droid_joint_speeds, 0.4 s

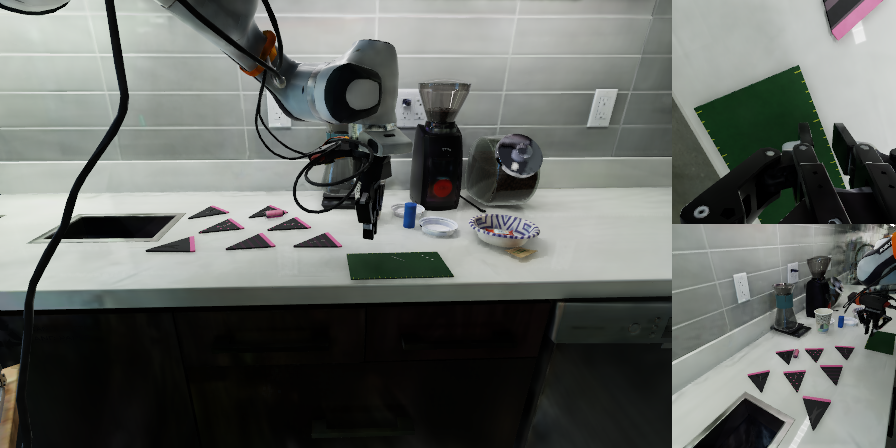R joints 13 38 -7 -85 4 124 61, 713 92 58, 1 0 -100, 82 57 1, 22. Camera 261 -426 351, 53 76 -38, 82 -58 0

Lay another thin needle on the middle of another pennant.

[-0.05, 0.13, -0.07, 0.19, 0.07, -0.07, 0.30, 0.75]
